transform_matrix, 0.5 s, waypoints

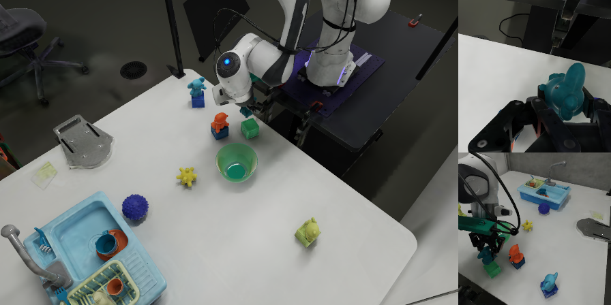R 348 -96 146, -42 -10 -90, -20 98 -1, 46. Camera 948 384 989, -40 -39 -83, -70 71 0
matrix: -0.884 -0.203 -0.422 0.348 -0.179 0.979 -0.096 -0.096 0.432 -0.009 -0.902 0.146; gripper: 0.046

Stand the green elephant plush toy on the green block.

matrix: -0.900 -0.114 -0.420 0.343 -0.106 0.993 -0.043 -0.086 0.422 0.005 -0.906 0.115; gripper: 0.006
